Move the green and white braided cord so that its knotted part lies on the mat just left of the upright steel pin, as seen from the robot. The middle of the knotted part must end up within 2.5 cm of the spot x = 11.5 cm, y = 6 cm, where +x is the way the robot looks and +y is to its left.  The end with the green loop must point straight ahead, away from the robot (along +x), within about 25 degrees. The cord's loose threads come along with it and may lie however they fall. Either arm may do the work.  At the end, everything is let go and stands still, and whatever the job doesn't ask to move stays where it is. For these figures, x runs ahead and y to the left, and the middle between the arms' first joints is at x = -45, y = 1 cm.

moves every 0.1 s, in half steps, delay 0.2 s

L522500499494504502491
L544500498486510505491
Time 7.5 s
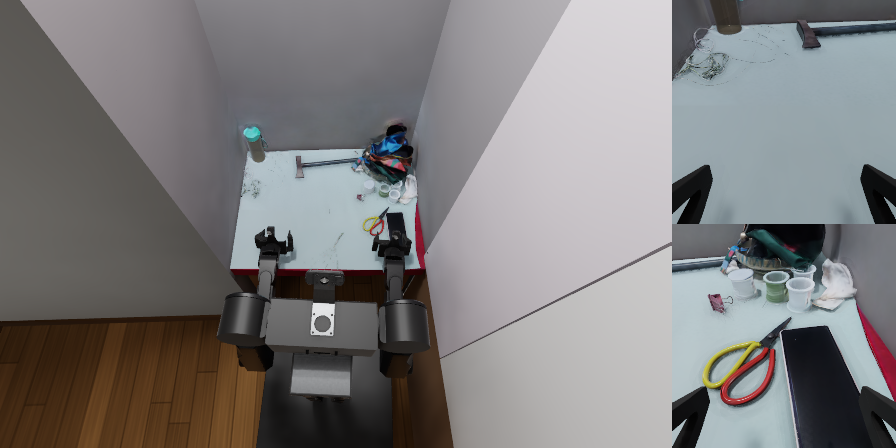C562 R558821407505535594600504493099e561819286 L445826413505539592600500495098e429819293

L570496498484516505479
L584482503486518505485
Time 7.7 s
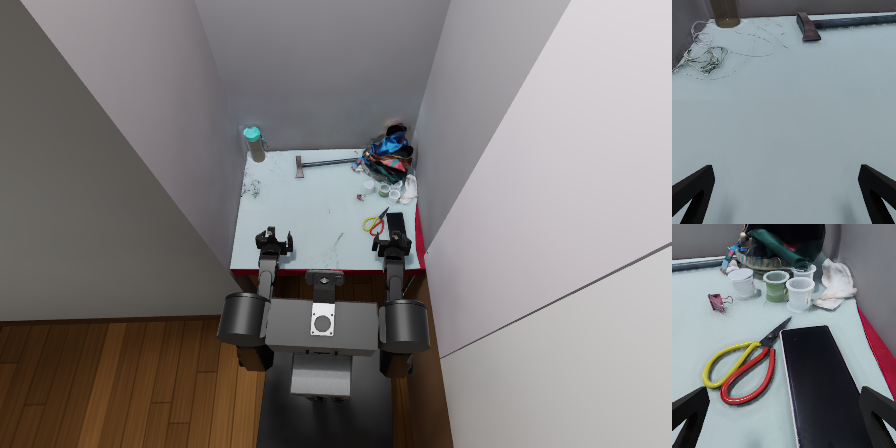C562 R558821407505535594600504493099e561819286 L447828411506545589600501493090e429819294

L572478506490514503492
L572480504490514503486
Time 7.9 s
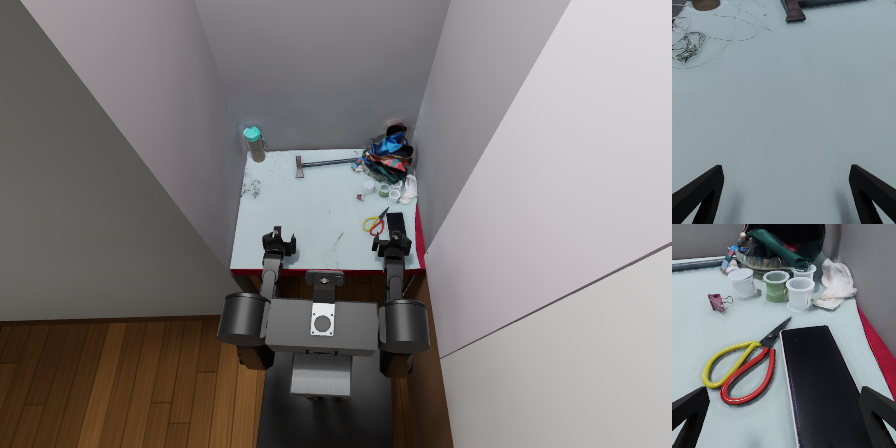C562 R558821407505535594600504493099e561819286 L454828411510551585599503487074e430820296

L574486500484516505486
L572484502488514503491
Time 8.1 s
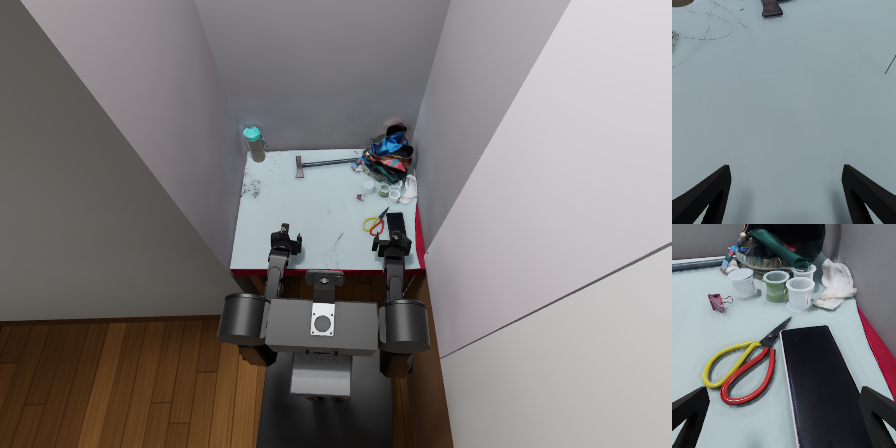C562 R558821407505535594600504493099e561819286 L462828411513558581598504481064e433820300

L572480504490514503486
L576490498484516505486e513498547
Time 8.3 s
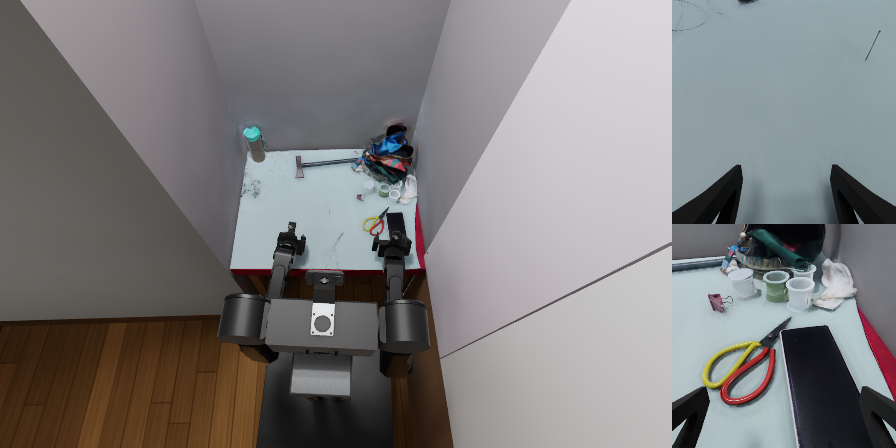C562 R558821407505535594600504493099e561819286 L468827411516562577597504476056e435821303

L568488500488514505491e507498546
L570492502488516505486
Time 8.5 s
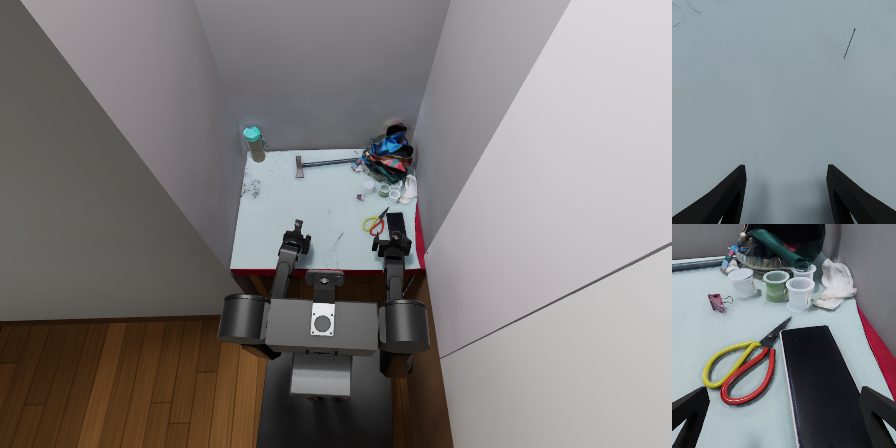C562 R558821407505535594600504493099e561819286 L474827410518566573596504473043e436820306

L570506498482516505486
L570504500484514503491
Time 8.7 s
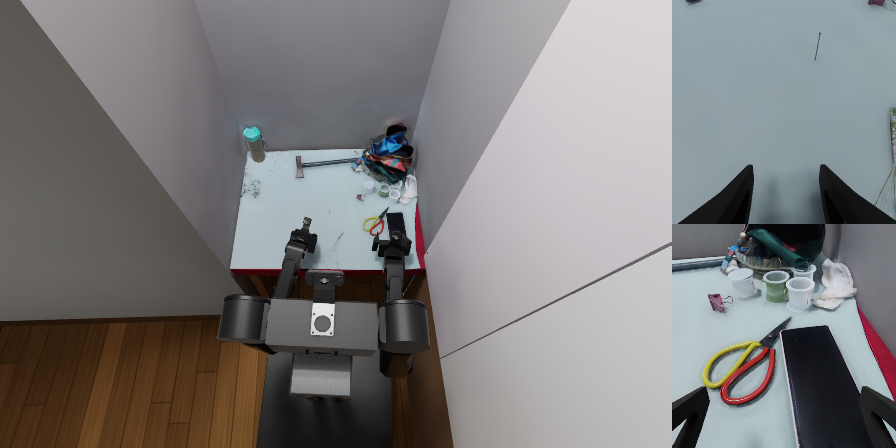C562 R558821407505535594600504493099e561819286 L481826410521571568594504467033e438820311

L574502502484514503495
L572510500482516507495e515490559
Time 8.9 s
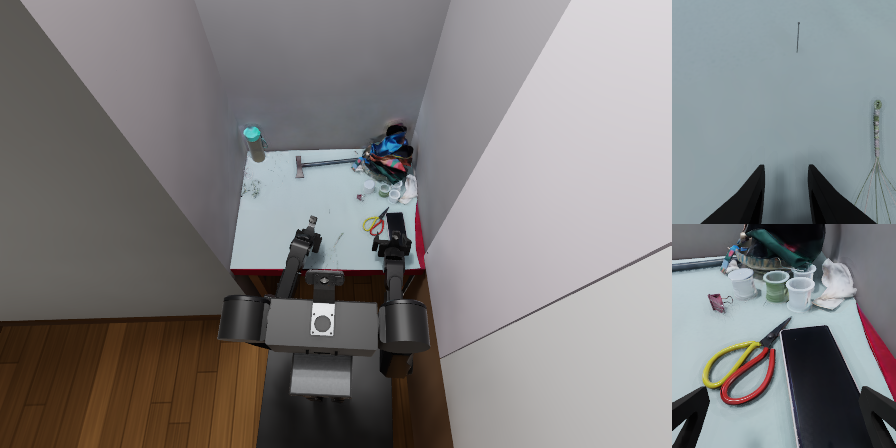C562 R558821407505535594600504493099e561819286 L487827409523575562593503462028e441820315

L568510500484514505500e507488558
L558516503486516505500
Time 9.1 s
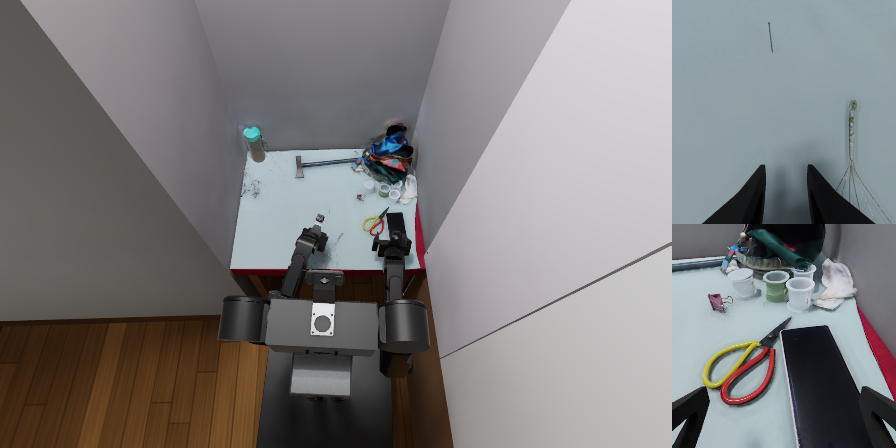C562 R558821407505535594600504493099e561819286 L492827409524578557591502459024e442819319

L542526504486512505500
L540528504486510505500
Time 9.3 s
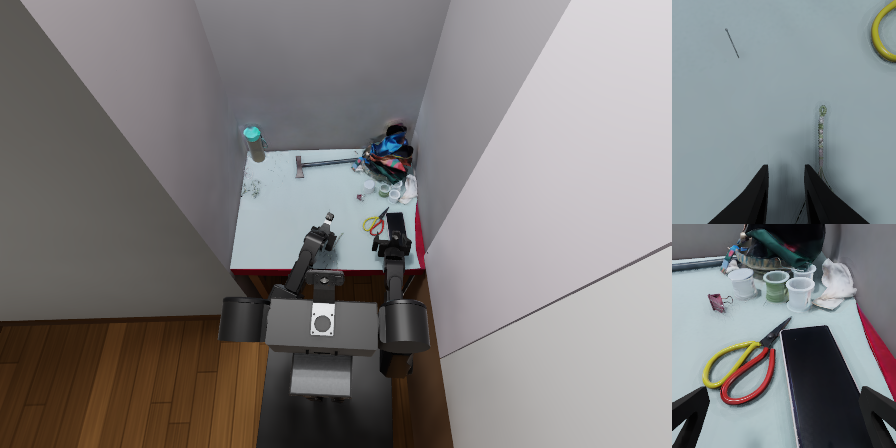C562 R558821407505535594600504493099e561819286 L498828409526581553589502454024e443818324

L544520500488510503500e504488540
L536512500492508502500e494486538
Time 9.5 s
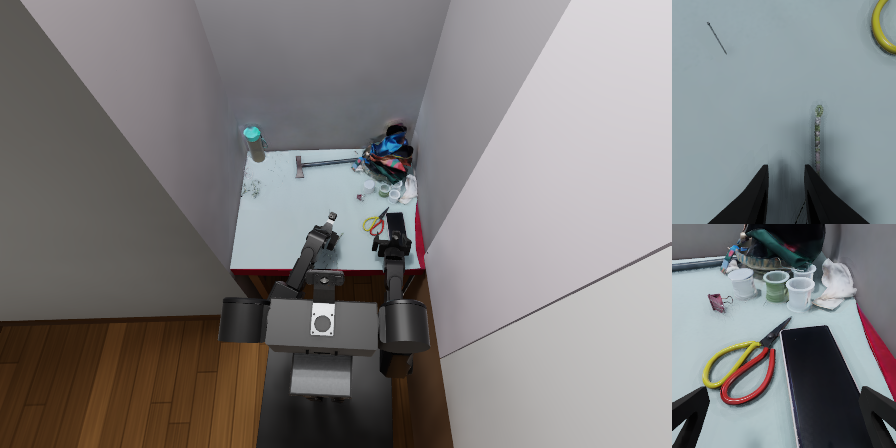C562 R558821407505535594600504493099e561819286 L502831410526584547587500451024e445817327

L516514505496506506500
L498522506
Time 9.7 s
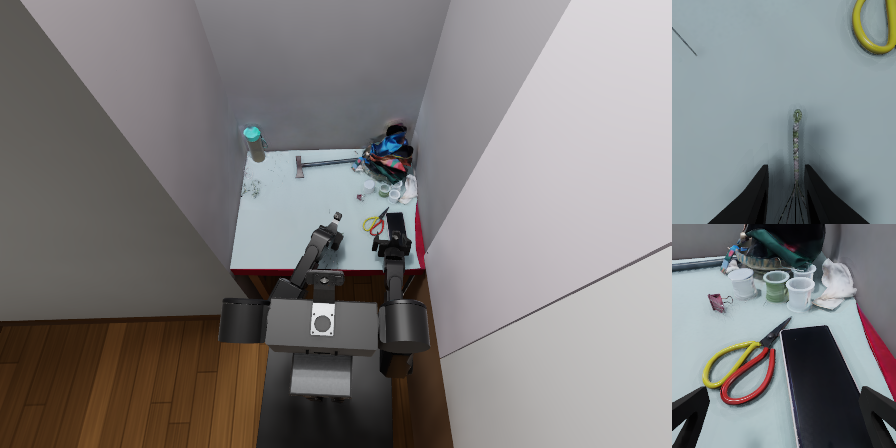C562 R558821407505535594600504493099e561819286 L507831409528585545586499449024e446816330

L496526504
L500522504496502502500e479492521
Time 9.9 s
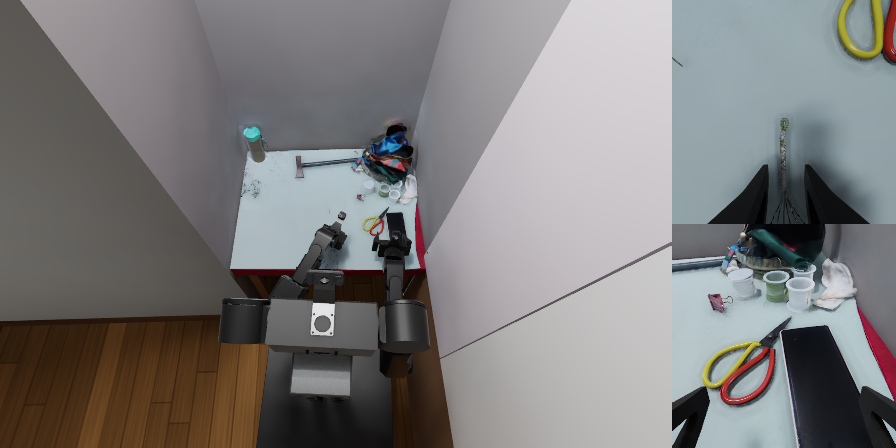C562 R558821407505535594600504493099e561819286 L507833410527586544586500448024e446816331

L502520504e475490527
L495518510500504506500
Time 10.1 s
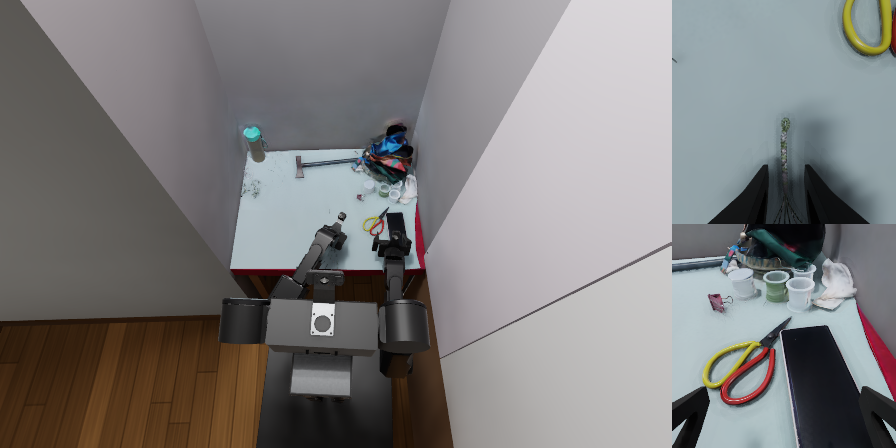C562 R558821407505535594600504493099e561819286 L509834409528586542586497449024e445816332

L492516506
L492512502
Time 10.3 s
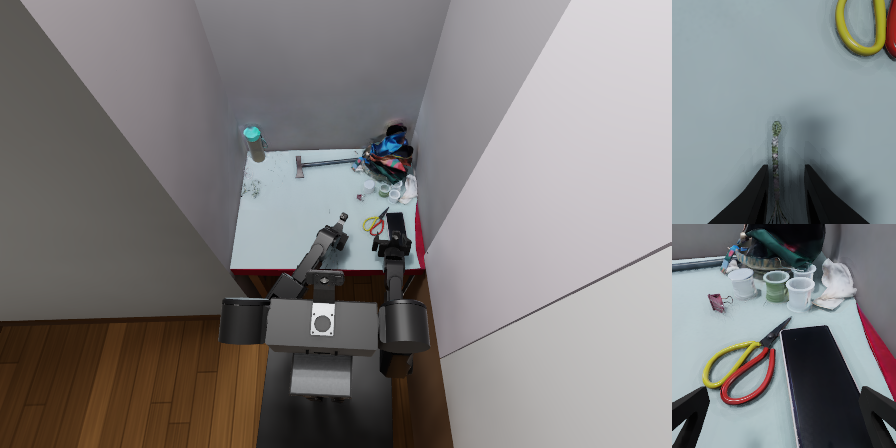C562 R558821407505535594600504493099e561819286 L509835411528586543585498448024e444815334

L492506502
L492504502
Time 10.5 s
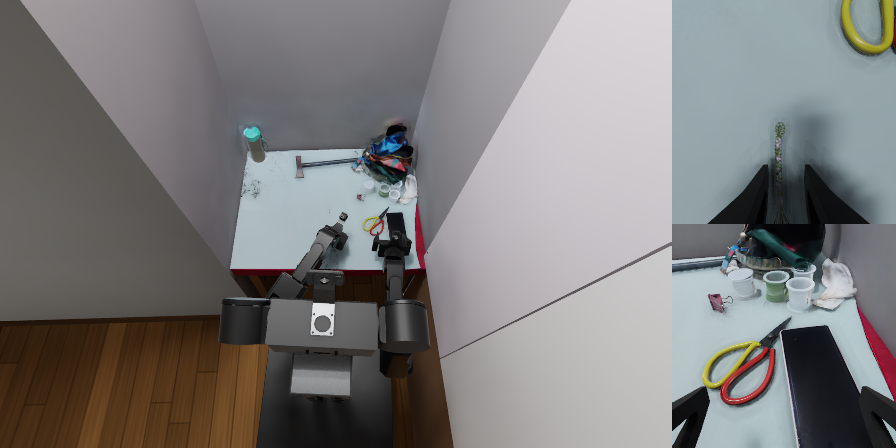C562 R558821407505535594600504493099e561819286 L509836410527586542585498448024e444815334

L492504502
L492504502
L492502504
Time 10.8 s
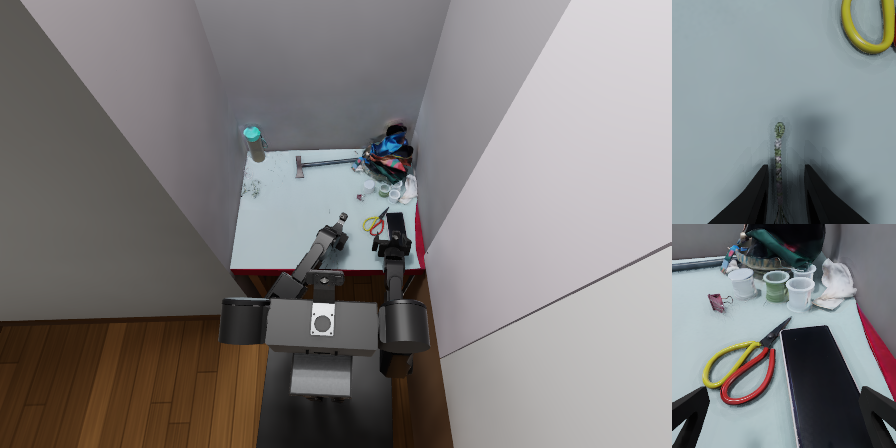C562 R558821407505535594600504493099e561819286 L509836410528586542585498448024e443815334

L496502502
hold
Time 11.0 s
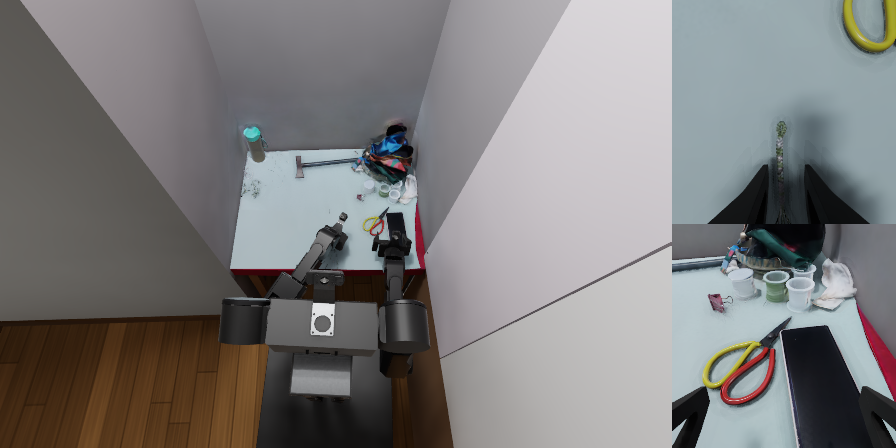C562 R558821407505535594600504493099e561819286 L508836411527586542585499448024e443815334

hold
hold
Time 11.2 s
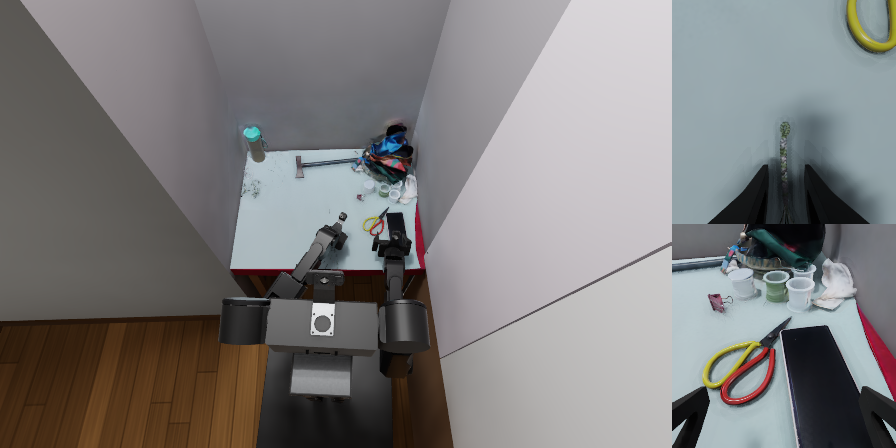C562 R558821407505535594600504493099e561819286 L508837411527586542585499447024e443815335

hold
L498506500
L496512500500498502500
L496514498
L498516496
